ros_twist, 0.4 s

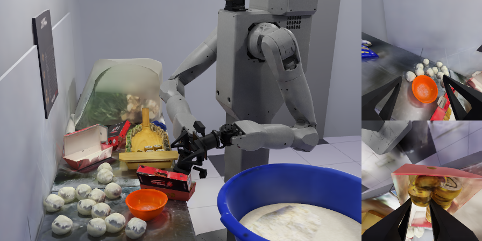R 426 183 39, 20 -12 -97, 57 82 2, 38. L 492 372 278, 98 6 -19, 11 -96 27, 89. Camera 972 1695 919, -32 -88 -34, -94 35 0

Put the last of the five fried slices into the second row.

right_twist: {linear: {x: 0.004, y: 0.003, z: 0.003}, angular: {x: 0.01, y: -0.01, z: -0.01}}
right_gripper: {position: 0.033}
left_twist: {linear: {x: 0.000, y: 0.000, z: 0.000}, angular: {x: 0.00, y: 0.00, z: 0.00}}
left_gripper: {position: 0.089}
